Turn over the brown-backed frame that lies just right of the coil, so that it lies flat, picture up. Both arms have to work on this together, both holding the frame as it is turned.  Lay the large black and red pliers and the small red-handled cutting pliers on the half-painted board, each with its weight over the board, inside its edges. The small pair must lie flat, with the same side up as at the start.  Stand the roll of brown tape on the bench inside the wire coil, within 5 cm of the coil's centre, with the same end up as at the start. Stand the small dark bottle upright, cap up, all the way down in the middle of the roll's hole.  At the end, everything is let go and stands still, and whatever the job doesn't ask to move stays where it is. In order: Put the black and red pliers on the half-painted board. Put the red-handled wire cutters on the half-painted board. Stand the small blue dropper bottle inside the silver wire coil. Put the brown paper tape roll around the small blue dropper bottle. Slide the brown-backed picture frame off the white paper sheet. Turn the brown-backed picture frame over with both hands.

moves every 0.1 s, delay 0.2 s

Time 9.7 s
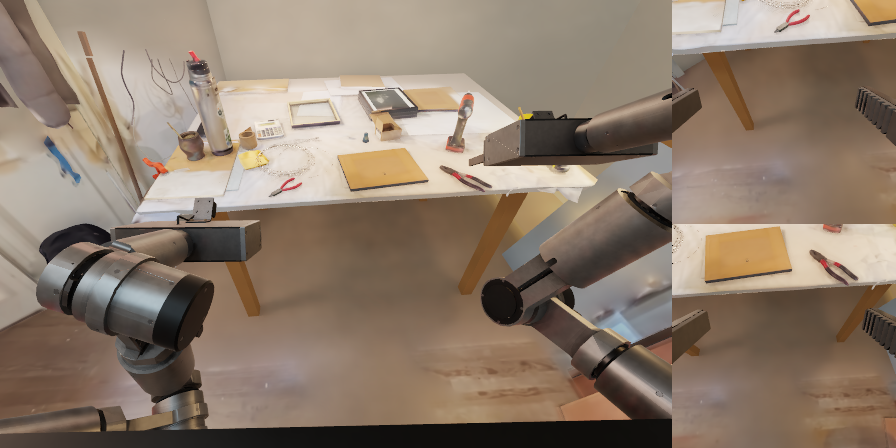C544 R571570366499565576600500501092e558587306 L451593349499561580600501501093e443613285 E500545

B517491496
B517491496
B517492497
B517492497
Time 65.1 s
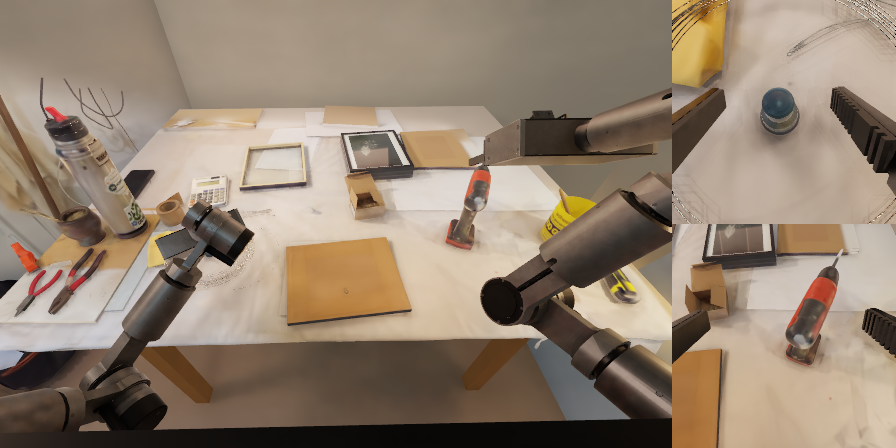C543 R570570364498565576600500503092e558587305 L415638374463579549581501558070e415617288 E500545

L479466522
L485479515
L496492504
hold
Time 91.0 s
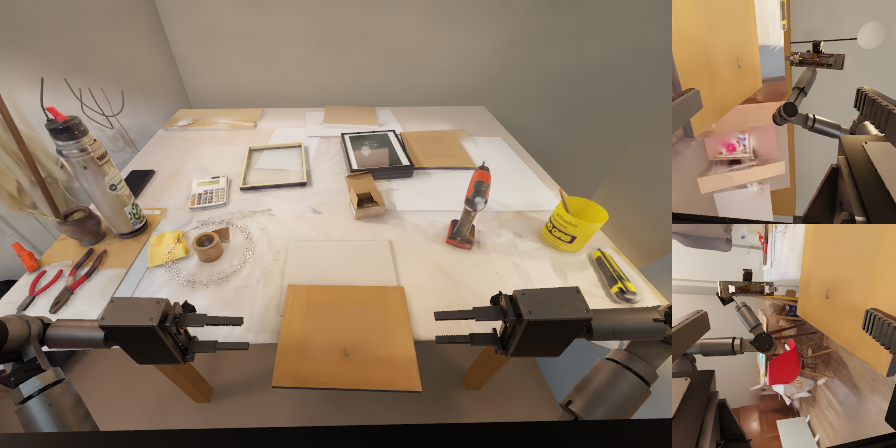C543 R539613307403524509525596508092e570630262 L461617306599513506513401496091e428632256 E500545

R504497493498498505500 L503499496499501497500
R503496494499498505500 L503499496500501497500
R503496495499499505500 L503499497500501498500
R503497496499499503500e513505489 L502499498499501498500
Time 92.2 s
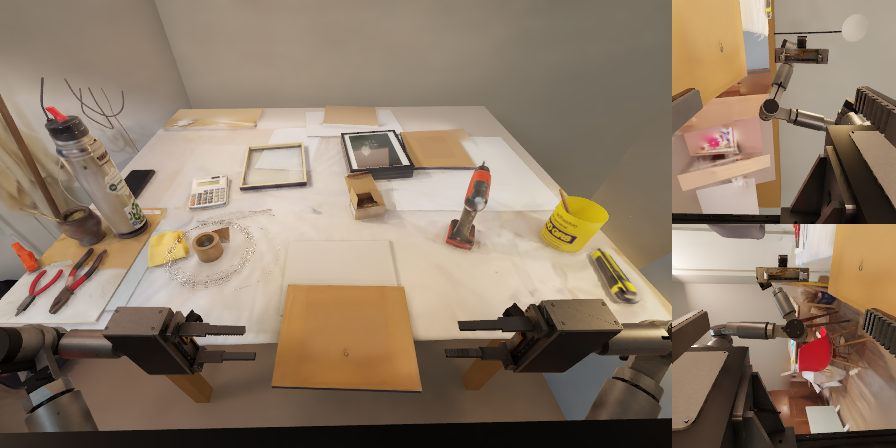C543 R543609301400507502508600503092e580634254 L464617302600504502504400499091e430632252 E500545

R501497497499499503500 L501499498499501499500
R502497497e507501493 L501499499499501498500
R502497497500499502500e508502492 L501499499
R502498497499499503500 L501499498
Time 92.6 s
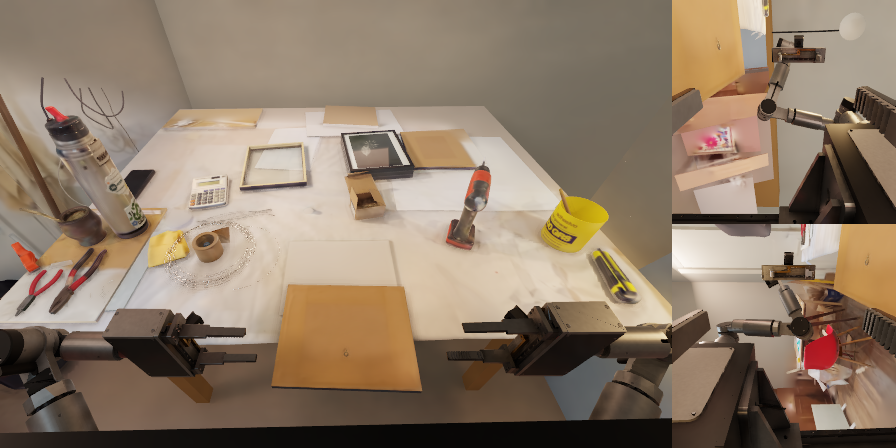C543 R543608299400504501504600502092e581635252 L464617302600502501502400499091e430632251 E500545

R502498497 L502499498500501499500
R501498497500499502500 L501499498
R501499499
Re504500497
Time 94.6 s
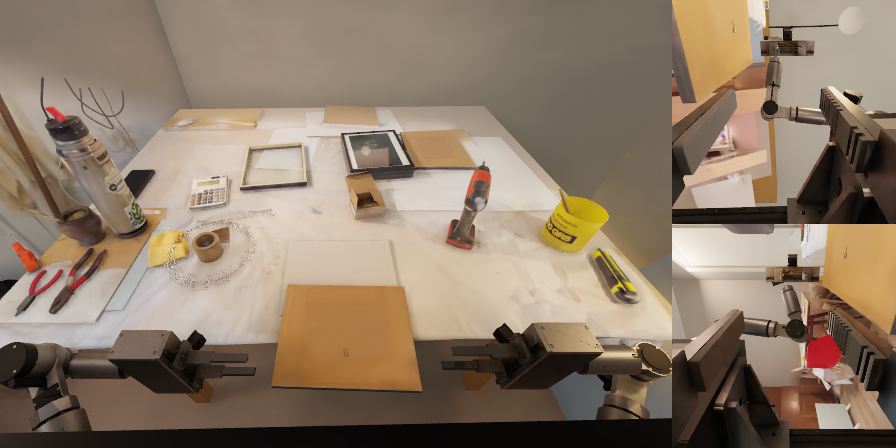C543 R543620298400500500500600501050e584636243 L463625297600499500499400499050e430633246 E500545

R499513500 L500510500
R498513500 L500510500
R499513501 L500510500
R499509500 L500507500
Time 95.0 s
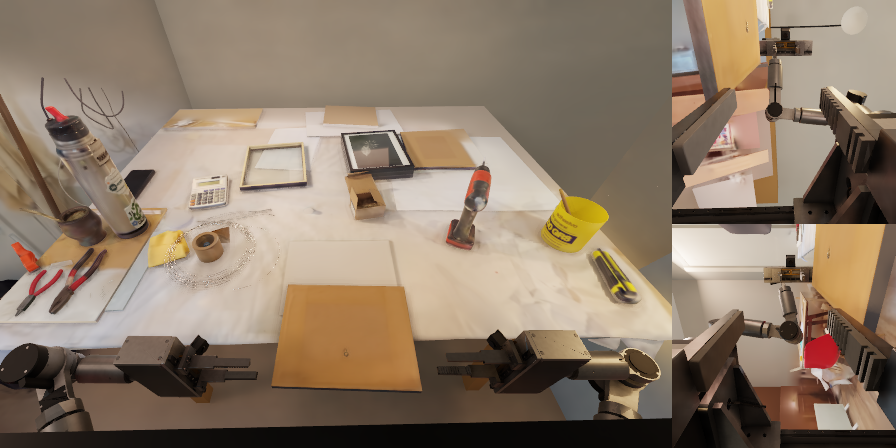C543 R542626298400500500500600501050e584636241 L463630297600499500499400499050e429634244 E500545

R499509500 L501507500
R500512500 L501509500
R500514500 L500510500
R500514500 L500510500
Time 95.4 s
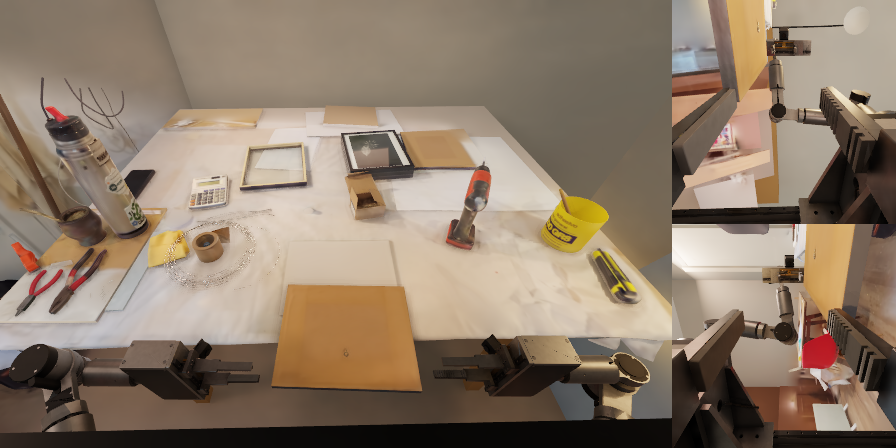C543 R542631298400500500500600501050e585637240 L464634297600499500499400499050e428634243 E500545

R500514500 L500510500
R500513500 L500509500
R500512500 L500509500
R500510500 L500507500
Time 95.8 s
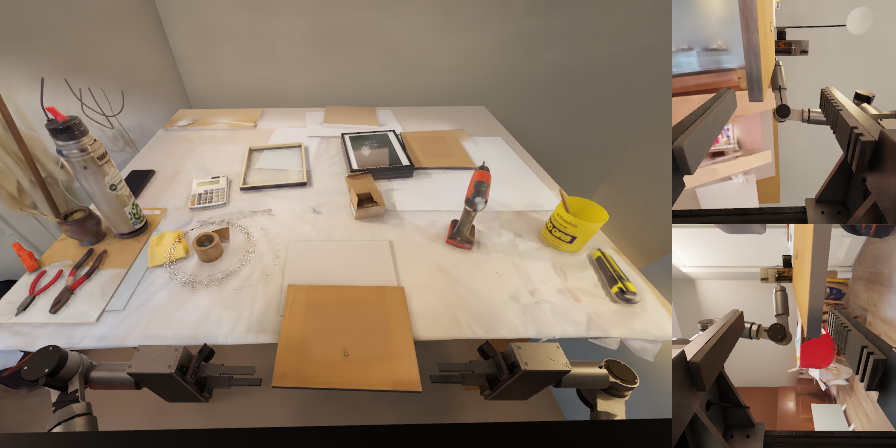C543 R542637298400500500500600501050e586637239 L464638297600499500499400499050e427634243 E500545

R495505500 L505503500
R491501500 L509501500
R491500500 L509500500
R492500500 L508500500
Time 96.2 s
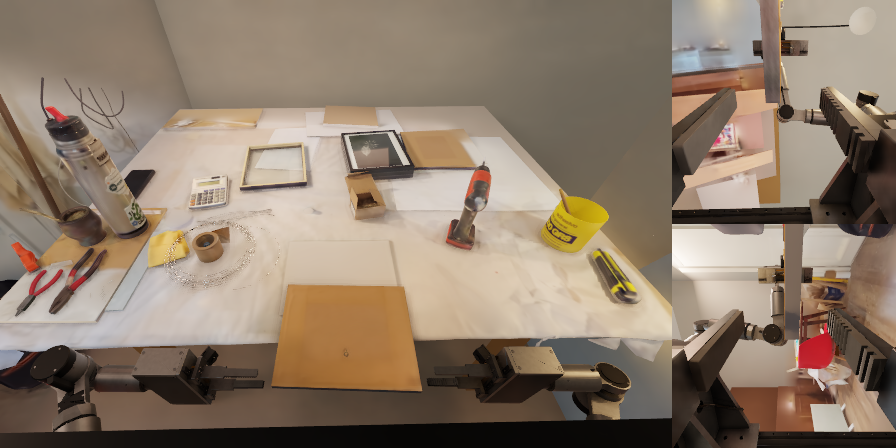C543 R541641298400500500500600501050e587637238 L465641297600499500499400500050e427635242 E500545

R492499500 L508500500
R493499500 L507499500
R494500500 L506499500
R494500500 L506500500
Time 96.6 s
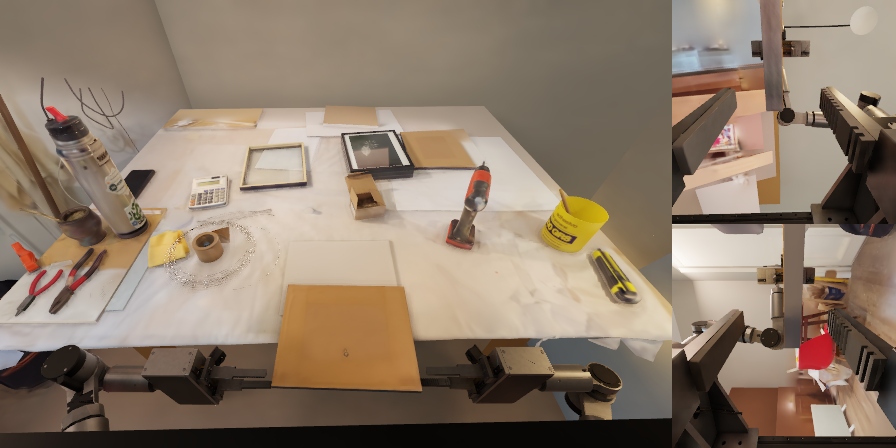C543 R537641298400500500500600501050e584637237 L468641297600499500499400500050e430634241 E500545

R495500500 L505500500
R496500500 L504499500
R496499500 L504499500
R496499500 L504499500
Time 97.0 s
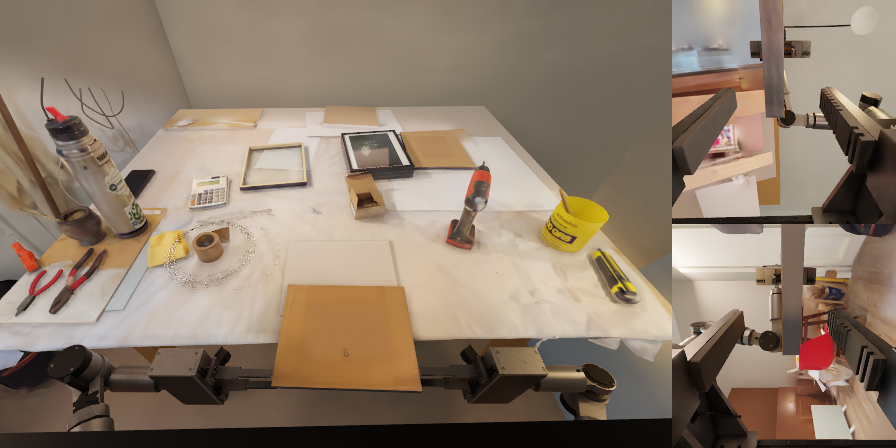C543 R535641298400500500500600501050e583636237 L470641297600499500499400500050e431634241 E500545

R496500500 L504499500
R496500500 L504500500
R497500500 L504500500
R497500500 L503499500
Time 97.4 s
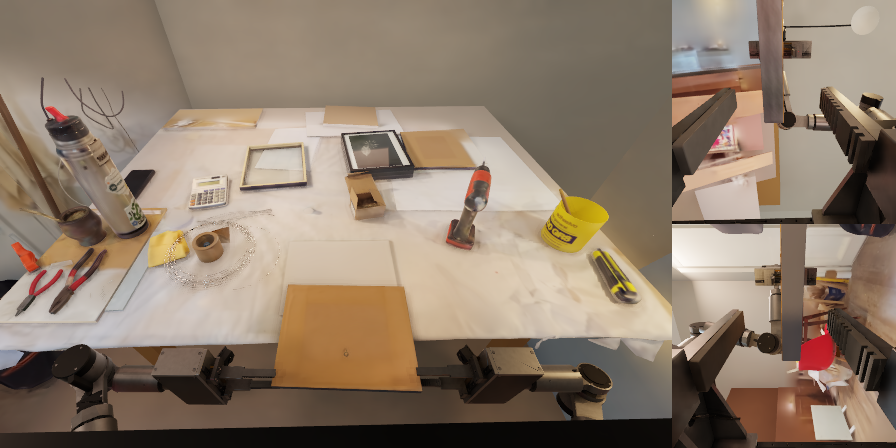C543 R533641298400500500500600501050e582636237 L472641297600499500499400500050e432633241 E500545

R496499500 L503499500
R496499500 L504500500
R496500501 L504500500
R497500500 L504499500
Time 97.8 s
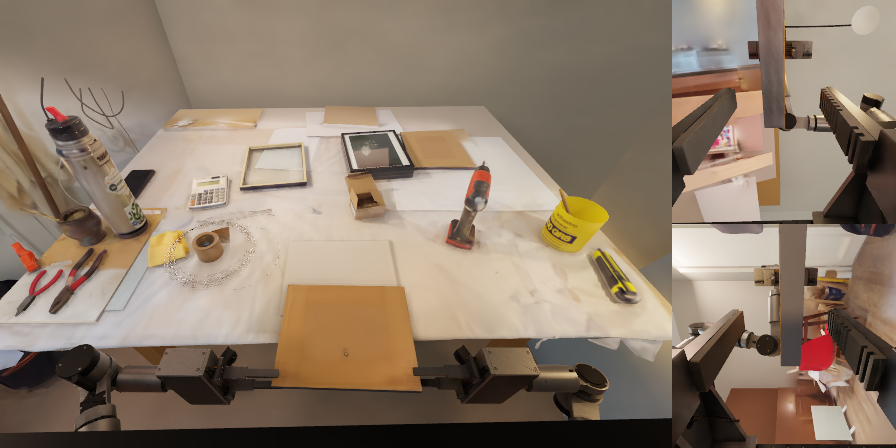C543 R532641298400500500500600501050e581636236 L474641297600499500499400500050e433633241 E500545

R498499500 L502499500
hold
hold
hold
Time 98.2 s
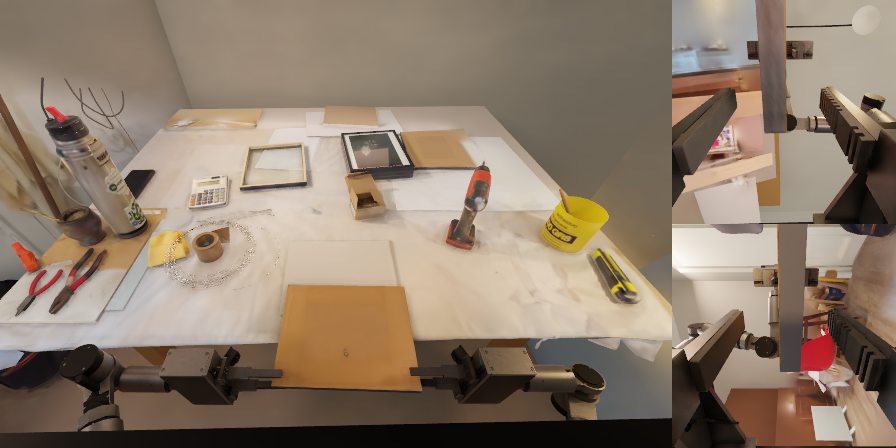C543 R531641298400500500500600501050e581636236 L475641297600499500499400500050e434633240 E500545

hold
R499501500499500499460 L502500500499499500460
R499502500499500499460 L504501500499499501460
R499501500500500500460 L503500500500500501460
R500500500500500500473 L501499500500500500473
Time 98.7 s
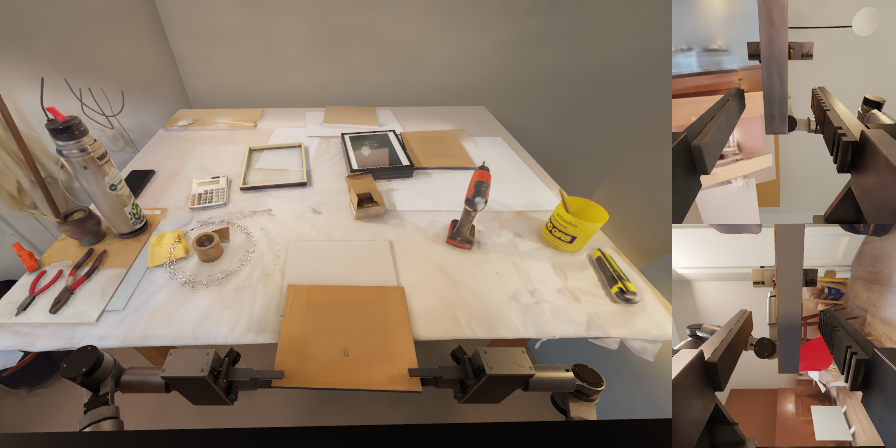C543 R530642298400501500501600500033e580636236 L475642297600500501500400500034e435633240 E500545

R500499500500500500485 L500499500500500500486
R500499500500500500489 L500499500500500500489
R500483499492500500489 L500483499492500500489
R500467497484500500489 L501467498484500500489
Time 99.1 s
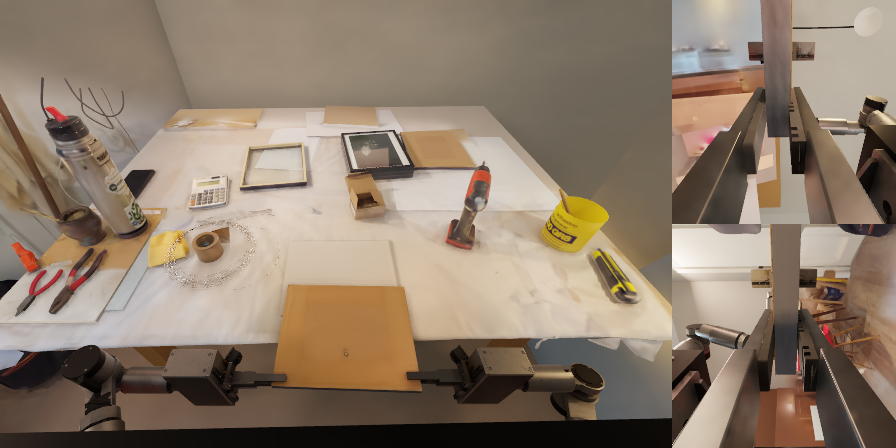C543 R530642298400501500501600500011e580636236 L476642297600500501500400500012e436632240 E500545

R500462497482500500490 L501463498481500500490
R500462498482500501490 L501463498482500500490
R500464498483500501490 L501464498482500500490
R500465498483500500490 L501465497482500500490e503498503
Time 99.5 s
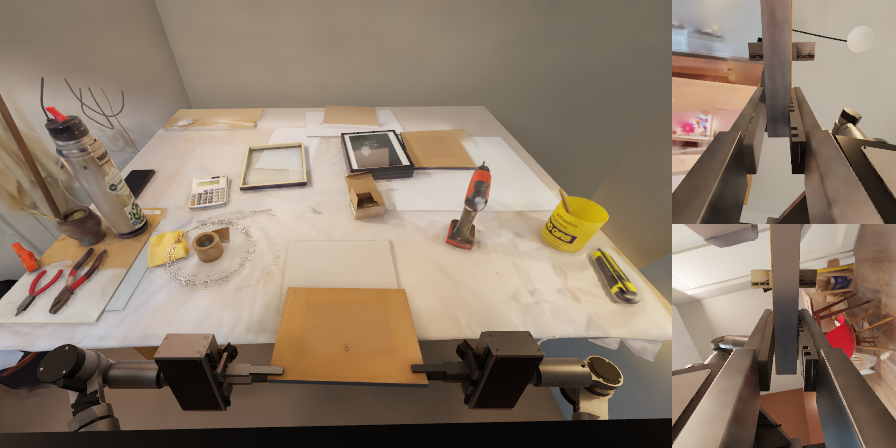C543 R530630297400501500501597476011e577635237 L476630296600500501500403524012e440631241 E500545

R500466503483500500490 L501467502483500500490e497500505
R500468507483500501490 L501469507483500500490
R501470510483500501490 L501470510483500501490
R501470512483500500490 L501471512483500501490
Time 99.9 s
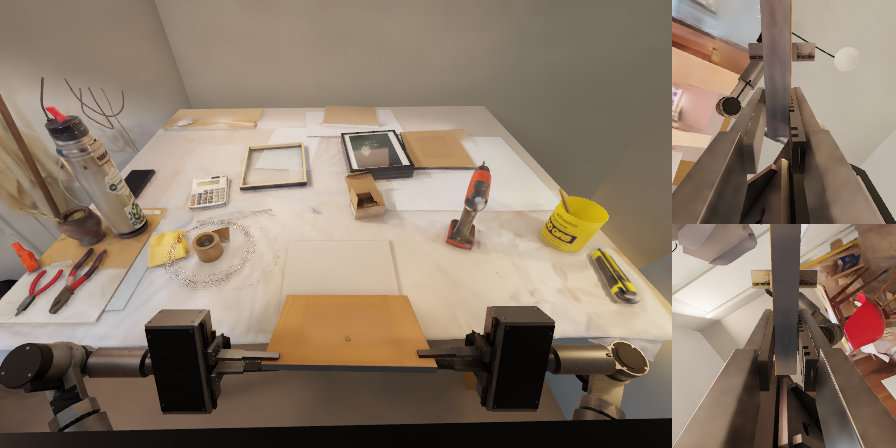C543 R531616298400501500501586449011e573634243 L476616296600500501499414551012e442629245 E500545

R500472520483500500490 L501473520483500500490e490499523
R500474528484500501490 L501475528483500500490e485499527
R500476531483500501490 L500477530482501500490
R501476532483500500490 L500478531482501500490
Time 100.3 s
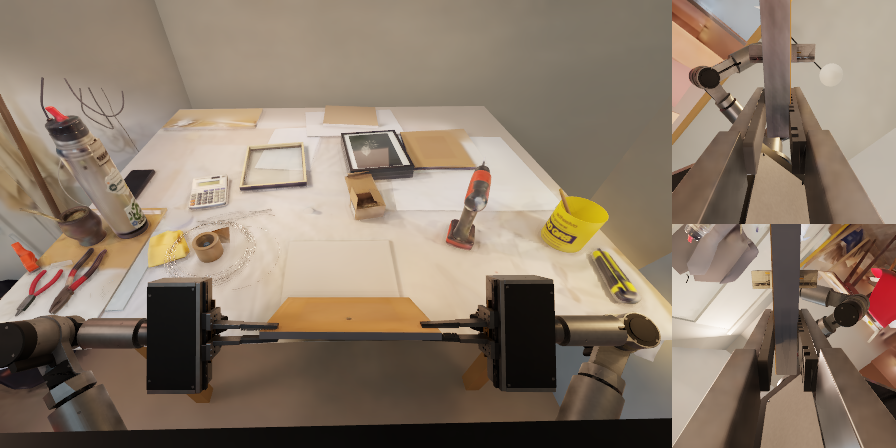C543 R531605305400501500501569427011e571632255 L476605304600501501499431572012e441628254 E500545

R501479529483500500490 L501480529483500501490
R501481527483500501490 L501482526483500501490
R501487520486500501490 L501487520486500500490e492494517
R501490515489500500490 L501491514489500500490e492497511
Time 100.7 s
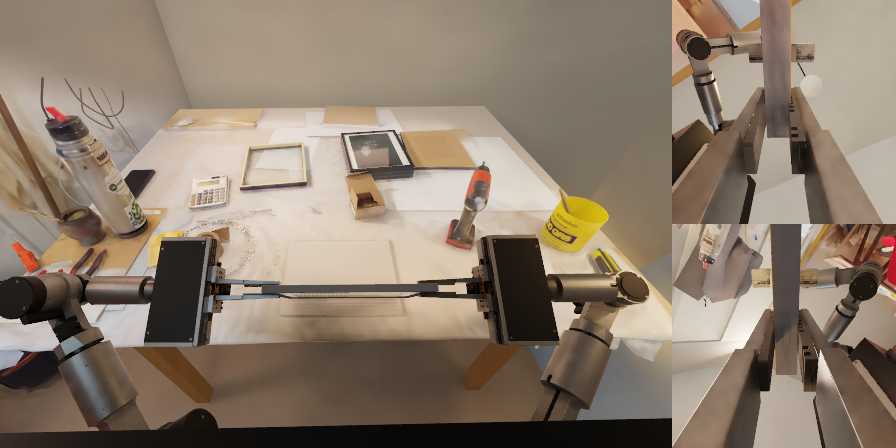C543 R531596317400501499501546411011e572628269 L476596316600500501499454589012e437625266 E500545

R500492513490500500490 L500493512489500500490
R500493510493500500490 L500495510492500500490
R500494510492500500490 L501496510491500500490
R501495513489500500490 L501495512489500500490
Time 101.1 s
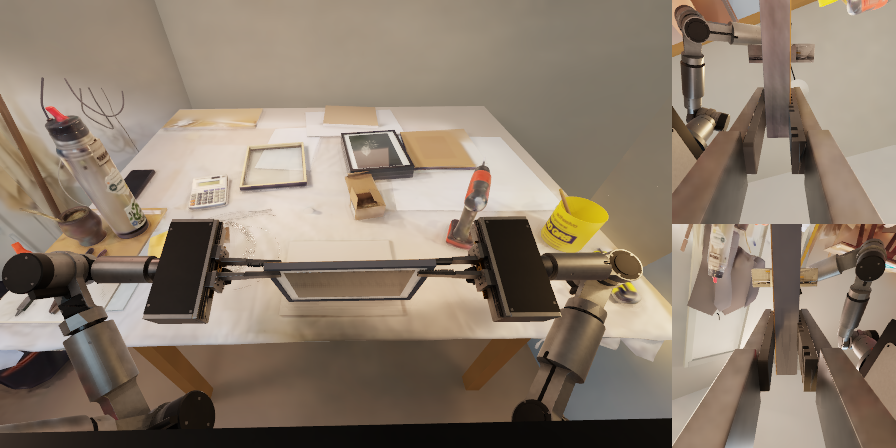C543 R531593323400501499501530405011e572624276 L476593323600500501499470595012e435623272 E500545

R501494514488500501490 L500495513488500501490
R500495509494500501490 L500497508493501501490
R500497509491500500490 L501498508491501500490
R501497512484500500490 L501498511484500500490
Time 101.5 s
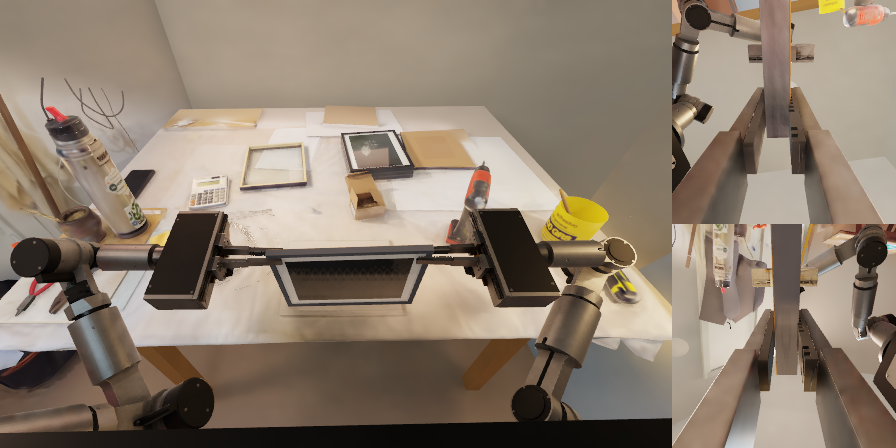C543 R531591328400501499501515401011e573622280 L477591328600501501499484599012e434621276 E500545

R501498513482500500490 L500498512481500500490
R500499513482500501490 L500499512481500500490
R500502512483500501490 L500503512482500501490
R500504512483500500490 L500506512483500501490
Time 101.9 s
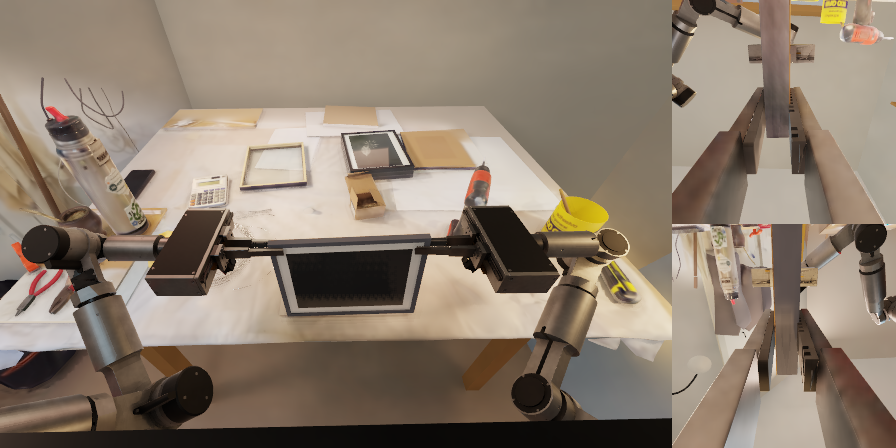C543 R531591333400501499501492400011e573620283 L477591332600500501499508600012e433619279 E500545

R500503508489500500490 L500504508489500500490
R500504508492500500490 L500504507491500500490
R500506510490500500490 L500507510489500500490
R501507511488500501490 L501508511488500500490
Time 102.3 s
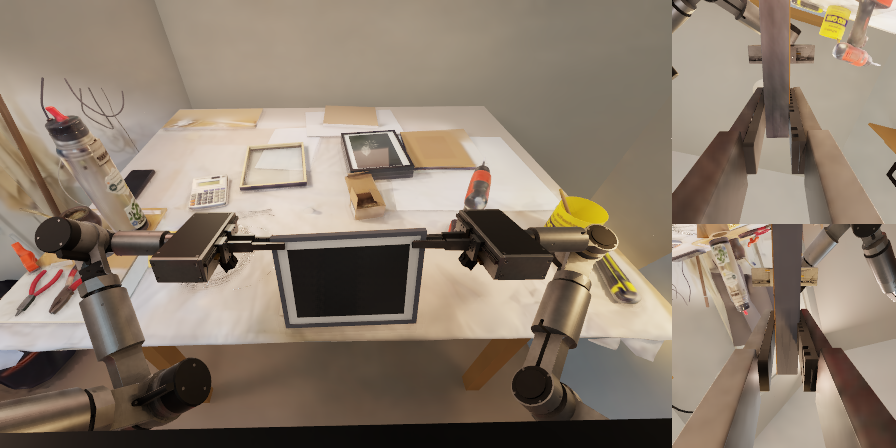C543 R531593337400501498501472404011e574619286 L476593336600501501499528596012e432617281 E500545

R501504507492500501490 L500505507492500500490
R500504507494500500490 L500505507493500500490
R500506510492500500490 L500507509492500500490
R500507511491500500490 L500507511491500500490
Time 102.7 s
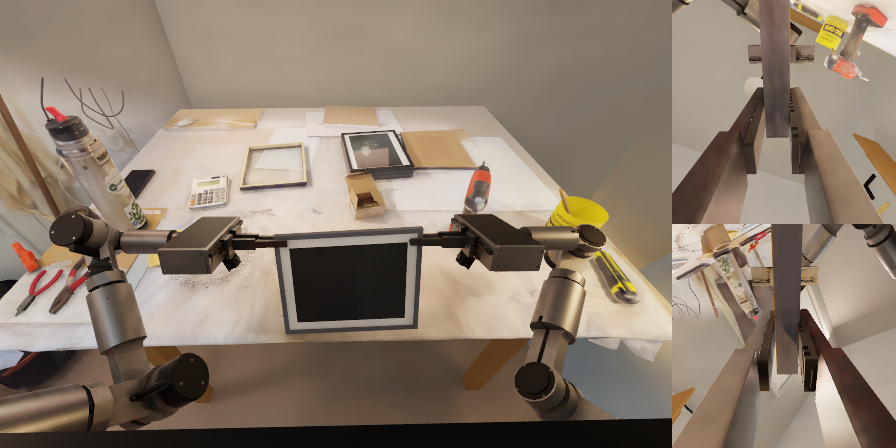C543 R531596341400500498501459409011e575618287 L477596340600500501499541591012e431617283 E500545

R500507511491500500490 L500508511490500501490
R500504507495500500490 L500504506494501500490
R501505506495501500490 L500504506495501500490
R500506508494500500490 L500507508493500500490
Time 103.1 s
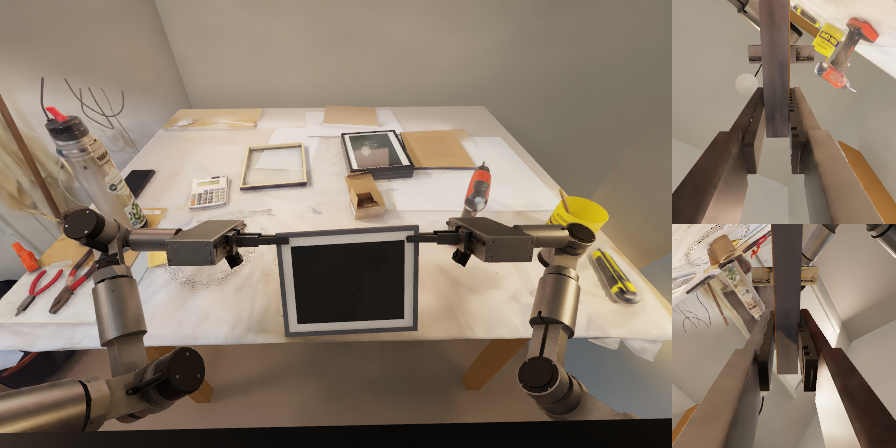C543 R531599345400500498501448415011e577617288 L476599344600500501499552585012e429616284 E500545

R500507509493500501490 L500507509493500500490
R500506508494500500490 L500506508494500500490
R500505507495500500490 L500506507494500500490
R501504507495500500490 L500505506495500500490e502493505
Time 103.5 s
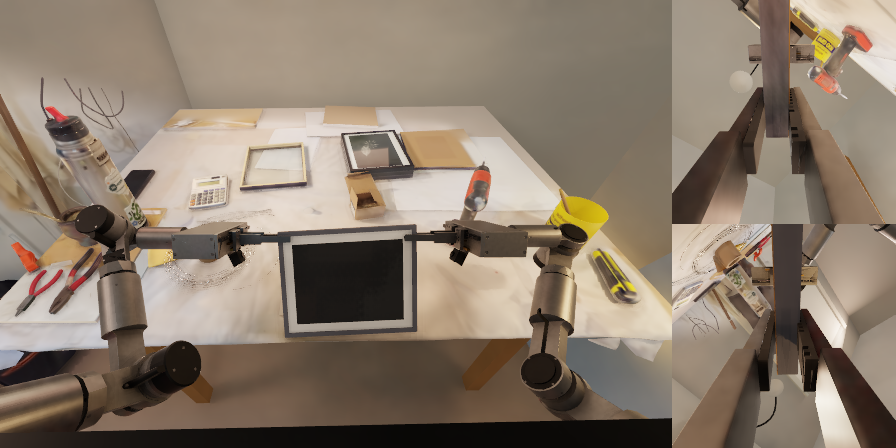C543 R531602348400500499501440420011e578617290 L476602348600500501499560580012e427615286 E500545

R501503505497500500490 L500503504497500500490e504493504
R500502504498500500490 L501502503497500500490
R500503504497500500490 L500503504497500500490
R500504504497500500490 L500504504497500500490
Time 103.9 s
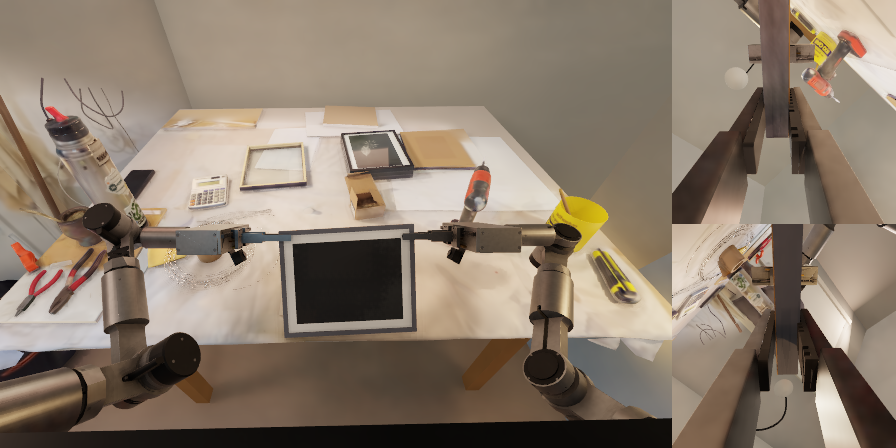C543 R531604351400500499501435424011e579616291 L476604350600500501499565576012e427613288 E500545

R500503504497500500490 L500504504497500500490
R500502504 L500503504497500500490
R501502503498500500490 L500502503
R501502502 L500502502498500500490
